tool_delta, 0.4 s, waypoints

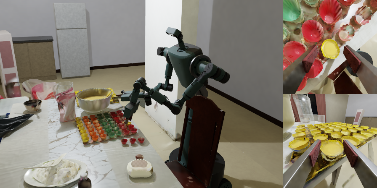R -217 792 2103, -96 14 25, 25 0 97, 39. L -89 780 1601, -23 96 16, 40 -5 92, 47. Camera 827, 0 34 94, 100 0 0

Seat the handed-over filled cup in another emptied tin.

R506500499499500500496 L513510483497500509501
